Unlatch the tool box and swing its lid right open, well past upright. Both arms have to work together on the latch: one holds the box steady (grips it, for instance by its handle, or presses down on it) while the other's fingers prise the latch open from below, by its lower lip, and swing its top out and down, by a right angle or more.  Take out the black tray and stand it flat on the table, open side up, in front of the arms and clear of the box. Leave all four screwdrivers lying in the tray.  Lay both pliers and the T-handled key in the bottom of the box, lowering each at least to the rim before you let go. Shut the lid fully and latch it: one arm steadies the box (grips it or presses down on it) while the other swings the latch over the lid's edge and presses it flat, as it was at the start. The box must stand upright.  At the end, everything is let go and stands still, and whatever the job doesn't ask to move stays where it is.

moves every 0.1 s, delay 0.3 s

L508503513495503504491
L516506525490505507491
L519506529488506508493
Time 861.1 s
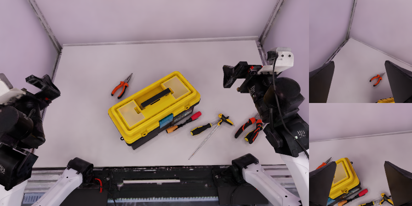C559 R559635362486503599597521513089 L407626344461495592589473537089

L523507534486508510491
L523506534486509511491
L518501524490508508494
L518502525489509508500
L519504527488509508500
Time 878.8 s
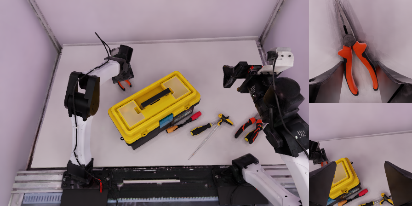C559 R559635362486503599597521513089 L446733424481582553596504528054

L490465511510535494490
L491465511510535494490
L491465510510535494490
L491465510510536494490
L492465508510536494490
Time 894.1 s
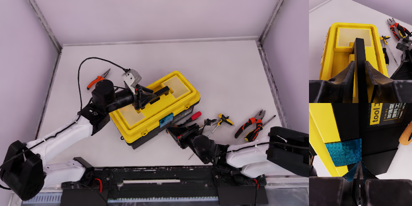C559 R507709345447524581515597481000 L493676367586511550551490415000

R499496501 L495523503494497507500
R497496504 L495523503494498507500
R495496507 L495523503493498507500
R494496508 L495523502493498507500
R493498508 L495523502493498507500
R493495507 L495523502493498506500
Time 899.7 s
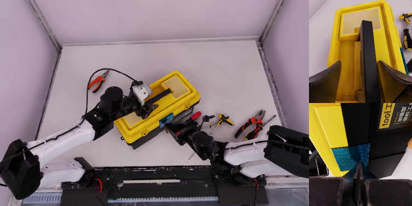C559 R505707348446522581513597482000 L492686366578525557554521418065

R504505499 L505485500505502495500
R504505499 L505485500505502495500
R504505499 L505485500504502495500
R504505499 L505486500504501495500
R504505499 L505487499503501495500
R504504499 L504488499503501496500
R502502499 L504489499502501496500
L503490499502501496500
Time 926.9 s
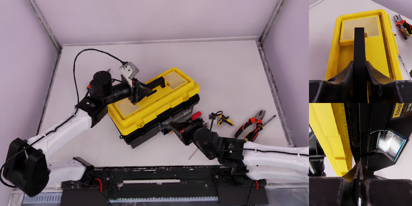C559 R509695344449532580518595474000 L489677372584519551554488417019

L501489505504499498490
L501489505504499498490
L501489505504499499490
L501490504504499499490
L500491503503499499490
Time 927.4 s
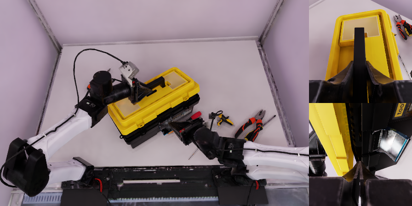C559 R508694344449531580518595474000 L489677373584518551554488417019

L500493501
L500494501
L500494501
R497500504 L500494501
R494499509 L500494501
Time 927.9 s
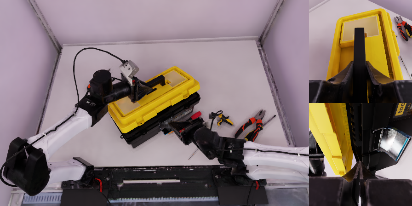C559 R508694344449531580518595474000 L489676374584518552554489417019

R491499513 L500494501
R490497515 L500495501
R489497515 L500495500
R489495514 L500496500
R488493514501498503500 L500497500
R488494515501498502500 L500497499
R489496514501498502500 L500497499
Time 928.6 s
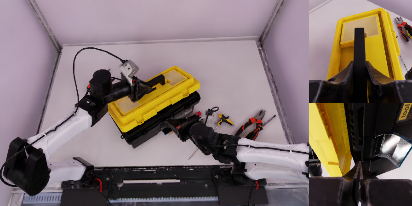C559 R505695348450533580520594473000 L489676374583517553555489417019

R489496514 L500497499
R489496513501498503500 L501498499
R490496513501499503500 L500497499
R491495511501499503500 L500497499
R494493508 L500501499
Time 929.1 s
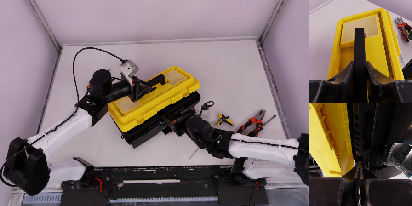C559 R501695354449533580520594474000 L489675374583517553555489417019

R496491505502499502500 L500503498499501500490
R497491504 L500506498
R498492504 L499509497498501501490
R499494504 L499509497
R500496503 L499509497
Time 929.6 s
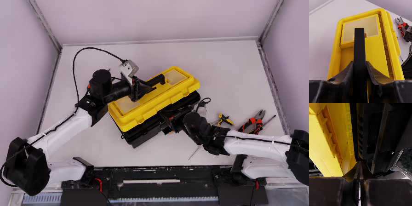C559 R499693355448532579519595475000 L489675374583517553555490417019

R501499503 L499510497
R501500502 L500510497
R501500502 L500510497
R501500502 L500510497497501501490
R501500502 L500510497
R501500503 L500510497
R501500502 L500510497497501501490
L500510497
L500510497
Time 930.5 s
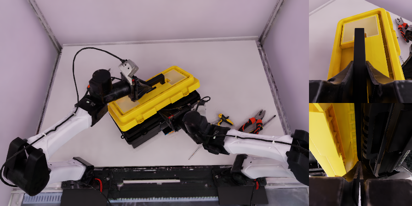C559 R499692356448531580519595475000 L489675374583516553555490417019

L500510497
L500509497
L499509497
L499509497
L499510497
L500509496
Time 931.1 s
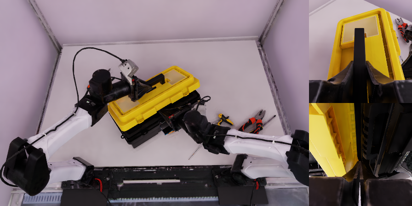C559 R499692356448531580518595475000 L489675374583516553555490417019

L500510496
L499510497
L499509497
L500509497
L500510497
L499509497
L499510497
L499509497
L500509498499500501539
L500508500500500500539
L500509500500500500536
L498520497495500503500
L497518495491500505500
L496513495489499507500
L488506489490499509506
L481497484492499511506
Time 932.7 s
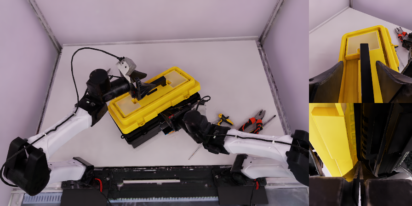C559 R499692356448531579519595475000 L490668376584505553554495416057

L469502475495499513516
L461509468497499516512
L458521464497500518509
L458529464496500520513
L459537464495501521513
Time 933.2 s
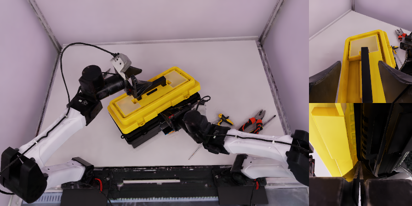C559 R499692356448531579519595475000 L482657371583504556556504417074

L460541464493501521509
L460544462494501523500
L462545460496501524500
L471545466494502522500
L472545465495502522500
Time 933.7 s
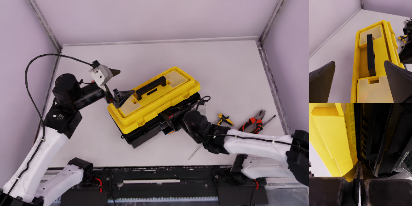C559 R499692356448531579519595475000 L466654361580508560557524421086

L471545465496502523500
L476543470494502519500
R498493503501500501500 L476542467496502520500
R497487505 L477543464498503521500
R495480508502500502500 L481548468500503523500
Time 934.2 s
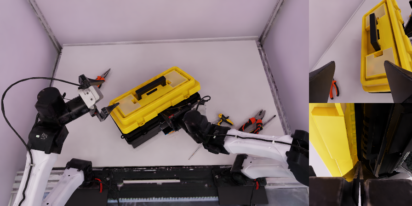C559 R499692356448531579519595475000 L454657352575515565552547429086

R493475510503500502500 L488551471501503523500
R492476510 L498558477501505523500
R493481510502499500500 L500568484499502524500
R492483510 L496561491495499519500
R492485509501499499500 L492549496492496514500
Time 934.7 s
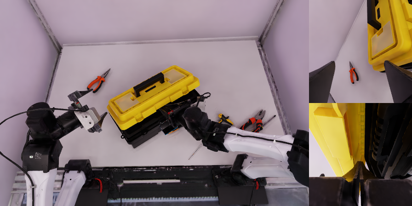C559 R497684360447525581514597479000 L450662344572518567538571440086

R494491506 L486537502490493510500
R494493505 L488536501488493508500
R495495505499498498500 L492536498487496507500
R494493506 L494536496486497506500
R495497503 L495536495486498505500
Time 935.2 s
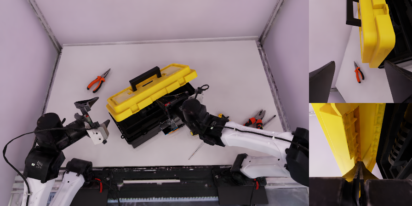C559 R495677363447522582512598481000 L450667343570521569531577445086

R495499502499498497500 L496536495486498505500
R496500502499499497500 L497536495486499505500
R495499503499499497500 L497535495486499505500
R495498504 L496536495486499505500
R495498504499498498500 L497536494486499505500
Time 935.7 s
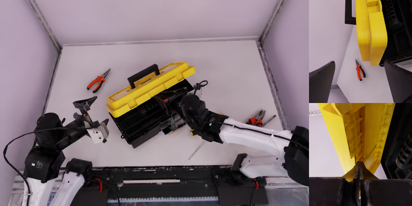C559 R494674365447521582511598483000 L449667344569521569531578445086

R497500502499498498500 L497535494486499505500
R498502500499498497500 L498536494486499505500
R498503498499499497500 L497536494486499505500
R498503498499499497500 L497535494486499505500
R498503498499499498500 L497535494486499505500
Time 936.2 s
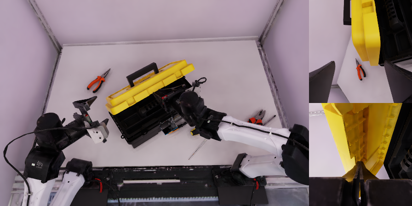C559 R493673367447520582511598483000 L449667344568521570531578446086

R498503498499499498500 L497535494486499505500
R498503498499499498500 L497535494486499505500
R498503498 L497536494486499505500
R498503498499499498500 L497535494486499505500
R498503498 L497535494486499505500
R499503499 L497536494486499505500
R499503499 L497535494486499505500
R500503499 L497535494486499505500
R499503499 L497535494486499505500
R500503499 L497535494486499505500
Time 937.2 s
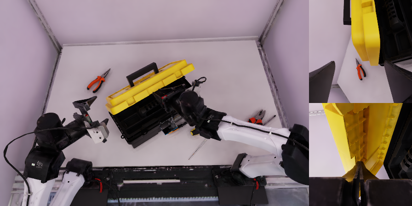C559 R492672367447520582511598483000 L449667344568521570531578446086

R500503499 L497535494486499505500
R500504499 L497534494486499505500
R500504499 L497531493487500504500
R500504499 L498525494489500503500
R500503499 L498520494491500502500
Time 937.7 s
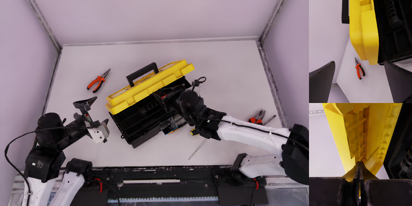C559 R492672367447520582511598483000 L449671344568525569530576443086

R500503499 L499518494491500502500
R500503499 L499517494491500502500
R500503499 L499517494492500502500
R500503499 L499517494492500502500
R500503500 L499516494492500502500
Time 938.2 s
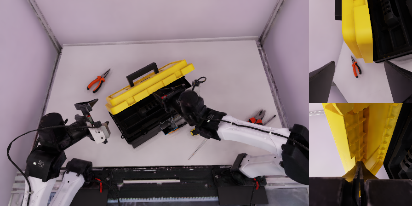C559 R492672367447520582511598483000 L449672344567527569530576442086

R500502500 L499516494492500502500
L499516494492500502500
L499516494492500502500
L499516494492501501500
L499516494492500501500
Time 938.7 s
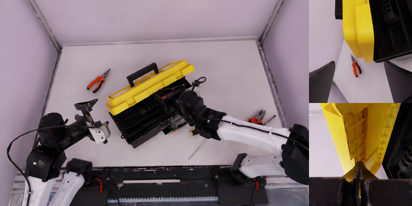C559 R492673367447521582512598483000 L449672344567527569530576442086

L500516494492501501500
L500516493492501501500
L500516494492501502500
L503517500493502503500
L506517507495503504500
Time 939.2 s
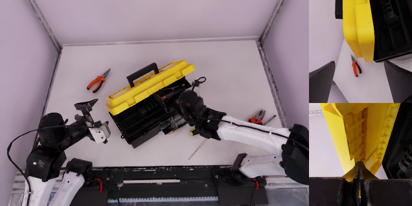C559 R492673367447521582512598483000 L449673344567527569530576442086

L515516514495502504500
L524513518495501503500
L530508520496500502500
L527504524497496501500
L514501528494492497500
L505499528490491494500
R506509490498500498500 L494496526486492489500
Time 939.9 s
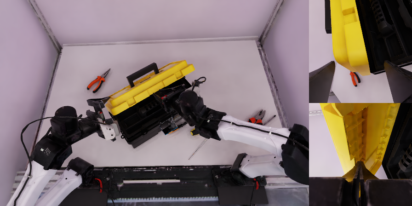C559 R492673367447521582512598483000 L460675349572532562521575438086

R513517481496500497500 L489490522483494486500
R518526473494500496500 L489485518482497482500
R523533468493500496500 L494485513480501480500
R523539474493502496500 L496490510478503480500
R520545480494503496500 L497494509476504480500
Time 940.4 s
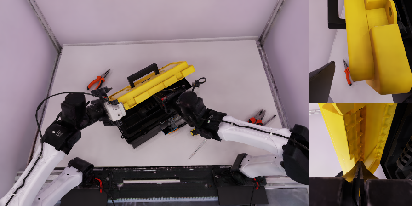C559 R494675362445524580515597481000 L456676362566535567537561430087

R516549487495504497500 L498497507474504480500
R513548490497504498500 L498501505472503480500
R510537495500504502500 L498504503471503480500
R507529498502504504500 L498506502470503480500
R505524500503503505500 L497510501469503481500
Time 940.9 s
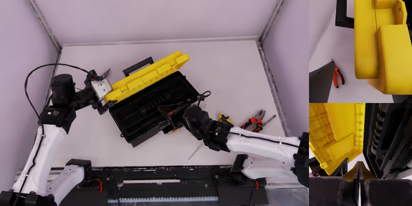C559 R499690355447532578521595476000 L452675371572535560549535420087

R504520501504503506500 L497510499469503481500
R504511501503503506500 L498510498469503480500
R504505501503503505500 L498509497469503479500
R505506499501502502500 L499508496469503477500
R506507499 L499504495471503475500
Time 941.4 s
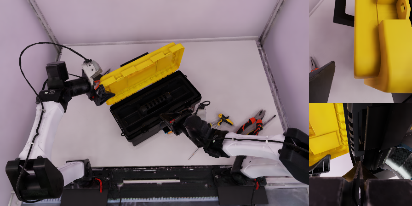C559 R500698355446528580518596478000 L448678378579536550553501415087

R506510498 L499498495473502473500
R507511498 L502492495475503472500
R507513498 L503489497476502472500
R507513498 L501489501475501473500
R506512498 L500491503475499475500
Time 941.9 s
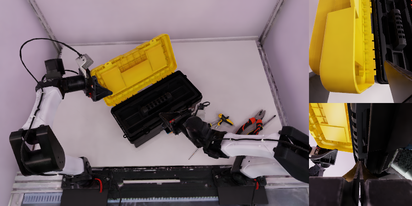C559 R499698355446526580516596479000 L444686381584533544553468422087

R506512498 L498492504474499475500
R507512498 L498493505475496476500
R507513498 L497494505476494476500
R508513498 L496495505477493477500
R507514498 L496500504477492477500
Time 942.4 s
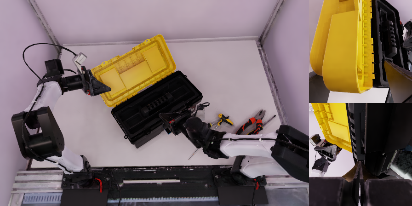C559 R499699355446526580515597479000 L442690386587526541548437439087

R508514497 L495504504476491476500
R508514497 L495506504476491476500
R508514497 L495505503477490476500
R508514497499502498500 L495504505478490477500
R508514497499502498500 L494505504479490479500
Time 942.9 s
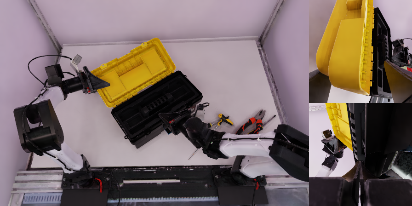C559 R499699355446525580514597480000 L440696390585519550539415464087

R508515497499502498500 L494507505478489481500
R508515497498502498500 L494509505478488483500
R509515497498502497500 L494512504477487483500
R509515497498502497500 L496520500476485487500
R509515497498502497500 L497527497475485491500
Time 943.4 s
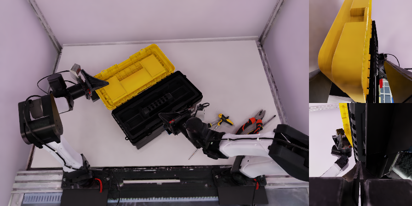C559 R499698355446524580513597480000 L439702391580513558521402494087

R509515497498502497500 L497521498481488495500
R509515497498502497500 L500520495483493499500
R509515497498502497500 L502519493484496502500
R508515497498502497500 L504521489483497503500
R507515497498501496500 L506520487485499503500
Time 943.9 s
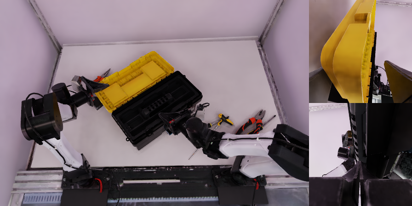C559 R499698355446523581513597480000 L439711391572521566512402517087

R506515498497501496500 L504512489489500503500
R506515498497501495500 L504508489491500503500
R505515498497501495500 L504505489493501503500
R505515498497501495500 L504503489493501503500
R505515498497501495500 L505503488493502502500
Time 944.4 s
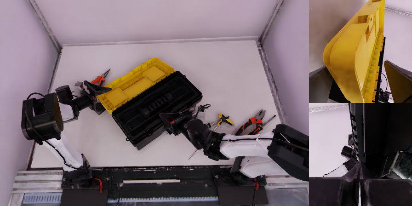C559 R500698355446522581511598481000 L440718389570532564514406531087

R505515498497500495500 L505503488493502502500
R505515498497500495500 L506503488493502502500
R505515498497500495500 L505500490495502501500
R505515498497500495500 L503497492496501500500
R505515498497500495500 L503495493
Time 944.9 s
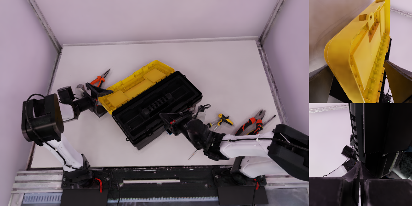C559 R500698355446522581511598481000 L441720387569538561518409537087

R505515498497500495500 L502495493
R505515498497500496500 L502494494
R504514498497500496500 L502494494
R504514498497500495500 L502494494
R503514498497500495500 L502494494
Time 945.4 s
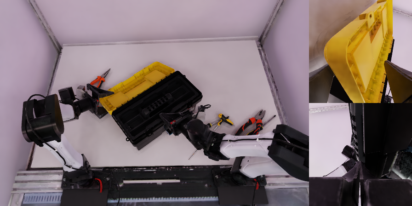C559 R500698355446522581511598481000 L441721386568540561518410539087

R503514499497500495500 L503494494
R503514499497500495500 L502494494
R503514499497500495500 L502494494
R503514499497500495500 L502494494
R503514498497500495500 L502494494
R503514498497500495500 L502494494
R502513498497500496500 L502494495
R503512499497500496500 L502495496
R503512499497500496500 L503497496
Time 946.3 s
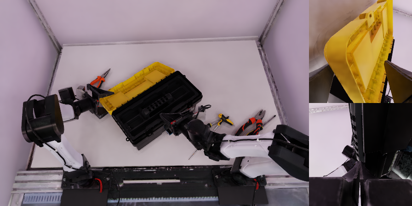C559 R500698355446522581511598481000 L441721386568541561519410539087

R503512499497500496500 L503498497
R502512498497500496500 L502498498
R502513498497500496500 L502497498
R502512498498500495500 L502497498
R503512499498500495500 L502497498
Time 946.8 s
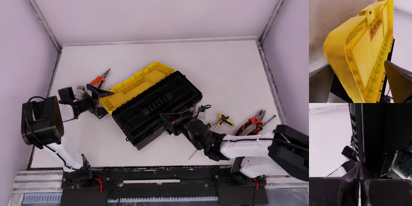C559 R500698355446522581510598481000 L441721385568542560519410540087

R503512499498500495500 L502497498
R503512499498500495500 L502497498
R502513498498500495500 L502497498
R502512498498500495500 L496498493
R503512499498500495500 L489499488500502499500
R503512499498500495500 L484500484499502499500
R503512499498500495500 L479502481
R502512499498500495500 L478503481498501500500
R503513499498500495500 L479503481
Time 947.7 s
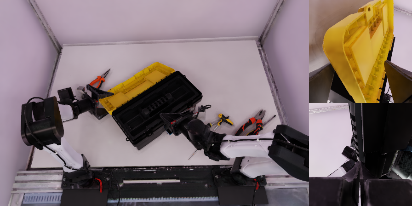C559 R500698355446522582510598481000 L439720382569541560519410540087

R502512499498500495500 L483503483497502500500
R503512499498500495500 L486502486497502500500
R502512498498500495500 L488500490
R503512499498500495500 L489499492
R503512499498500495500 L489499493
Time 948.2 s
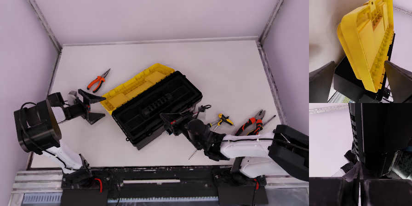C559 R500698355446522582510598481000 L432720377569542559519411541087

R503513499498500495500 L490499494
R502512499498500495500 L490499494
R502512498498500495500 L491498495
R502512499498500495500 L493498497
R503512499498500495500 L495499498
